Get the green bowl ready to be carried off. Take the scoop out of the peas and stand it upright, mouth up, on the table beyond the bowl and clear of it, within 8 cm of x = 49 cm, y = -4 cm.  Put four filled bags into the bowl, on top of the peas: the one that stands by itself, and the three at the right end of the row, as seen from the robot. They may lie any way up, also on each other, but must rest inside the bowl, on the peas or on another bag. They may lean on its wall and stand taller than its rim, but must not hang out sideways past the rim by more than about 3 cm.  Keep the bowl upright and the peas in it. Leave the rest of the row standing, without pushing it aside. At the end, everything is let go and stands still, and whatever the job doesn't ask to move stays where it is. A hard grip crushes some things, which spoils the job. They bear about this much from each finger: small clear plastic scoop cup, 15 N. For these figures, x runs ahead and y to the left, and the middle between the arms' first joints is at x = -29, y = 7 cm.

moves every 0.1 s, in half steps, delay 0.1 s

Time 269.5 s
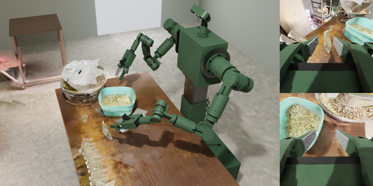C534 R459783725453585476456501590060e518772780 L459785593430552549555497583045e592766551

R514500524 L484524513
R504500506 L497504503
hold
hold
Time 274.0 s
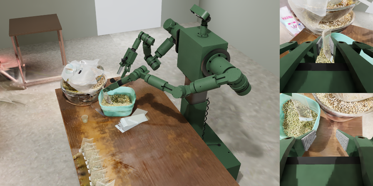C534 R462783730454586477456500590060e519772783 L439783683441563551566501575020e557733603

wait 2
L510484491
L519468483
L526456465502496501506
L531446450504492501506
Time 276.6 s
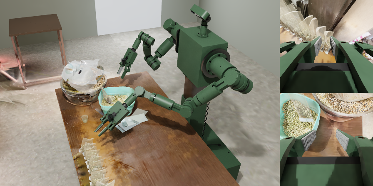C534 R462783730454586477456500590060e519772783 L438788574430560461433466566025e569756590

hold
hold
hold
L478518490
L455536477500502500500
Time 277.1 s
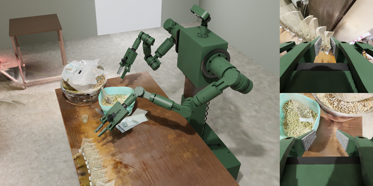C534 R462783730454586477456500590060e519772783 L437789573430560461433466566025e568755590

L456536475
L465528479
L481514487498500499474
L496502494498500499474
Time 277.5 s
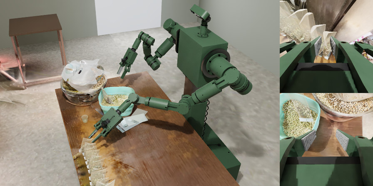C534 R462783730454586477456500590060e519772783 L428796569430560462434466567020e564749588

L498500499500500500485
L497500501500500500494
L499498502500500500494
L500500500500500500494
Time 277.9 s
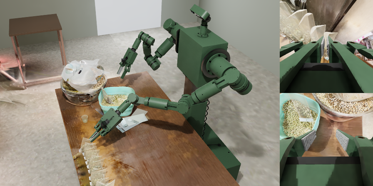C534 R462783730454586477456500590060e519772783 L428796568430560461434466567006e563747588

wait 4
L501476504
L500454511
L505432527500506500494
L513416541500512500494
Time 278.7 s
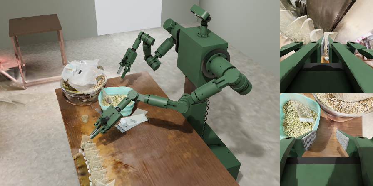C534 R462783730454586477456500590060e519772783 L428789570430561462434467567006e563748589

L530432570500530500494
L546450596498544499494
L556464602497548497494
L558462609497552497494e529536472
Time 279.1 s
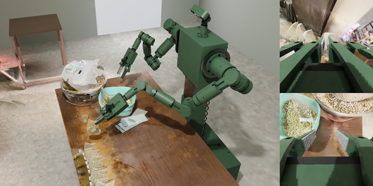C534 R462783730454586477456500590060e519772783 L435776584424561476449468580006e567754589

L557464606496554499494e520524469
L558462604496554499494
L558464604497552497494
L555462605498552499494
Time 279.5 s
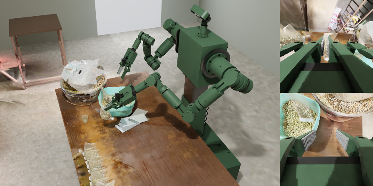C534 R462783730454586477456500590060e519772783 L448768608422562507486471595006e572760584

L545464610498548499494
L532472610496544499494
L514480612496542499494
L501488613498540499494
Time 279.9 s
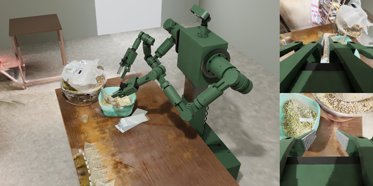C534 R462783730454586477456500590060e519772783 L458760636433564537526473593006e568755583

L488496619498536499494
L478500618498532499494
L477514609498528499494
L478528596498522499494
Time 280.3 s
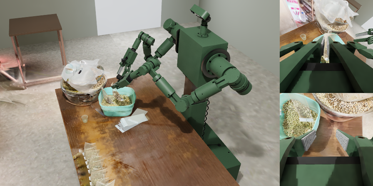C534 R462783730454586477456500590060e519772783 L455761662445565553549474583006e561744589

L479554573499514497494
L481576557499506497494
L486576538
L488572527e501500504
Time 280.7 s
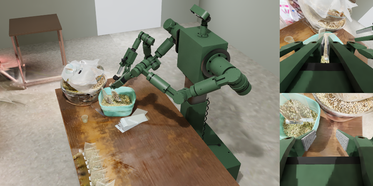C534 R462783730454586477456500590060e519772783 L450773677451566557556474579006e559738597

L492550516e496496494
L494530500
L496514499500500500516
L500504500500502500516
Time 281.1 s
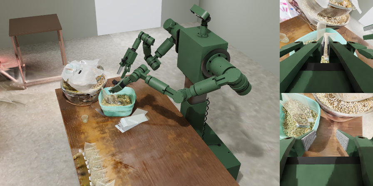C534 R462783730454586477456500590060e519772783 L448782680451566557556474578006e558737598

L502504501500502500514
Le497500490
Le497498490
hold
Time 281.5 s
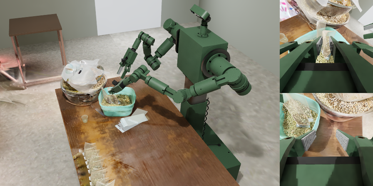C534 R462783730454586477456500590060e519772783 L449783680452566557557474578020e558737598

hold
hold
hold
L508482490
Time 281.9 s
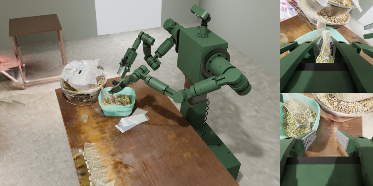C534 R462783730454586477456500590060e519772783 L448783680452566557557474578020e558737597

L516466480
L521454459500494500507
L526444441502490501507
L515466414503478503506
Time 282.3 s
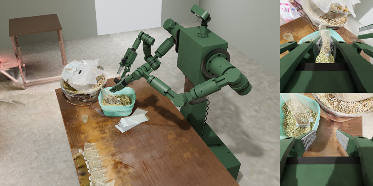C534 R462783730454586477456500590060e519772783 L452775673450566556555474580023e560741591

L503492388503464503500
L498510378504458501500
L497512375504456501500
L498512371504454501500
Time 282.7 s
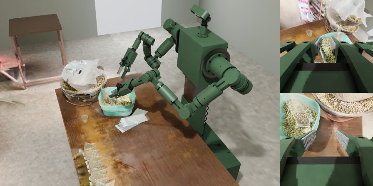C534 R462783730454586477456500590060e519772783 L453772652437564544535473590025e566752581

L497514375506454502500
L496514373506454502500
L497514375504456499500
L499512376504456501500
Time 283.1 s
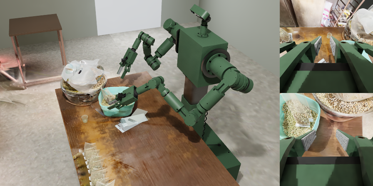C534 R462783730454586477456500590060e519772783 L452774623424561521501469595025e574762577

L497510373506454502500
L498512371506454502500
L497510375504456501500
L495514379504456501500
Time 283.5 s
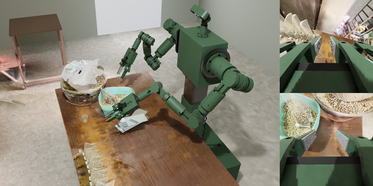C534 R462783730454586477456500590060e519772783 L451777590421560491464465587025e579766578

L492512382504458501500
L480530414504472501500
L468544441501482503500
L469546467500492500500
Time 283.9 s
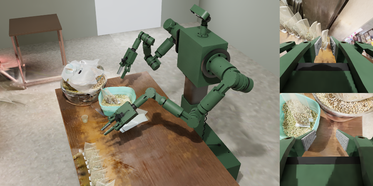C534 R462783730454586477456500590060e519772783 L447782568425560472443463573025e578765578

L469542486
L483522494
hold
hold
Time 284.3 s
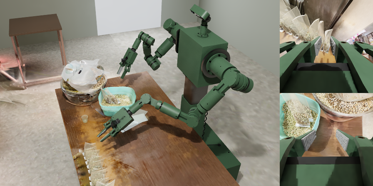C534 R462783730454586477456500590060e519772783 L443789564426560470441463572025e577764578

hold
L477518494
L453538483500498500500
L454536481
L461528486
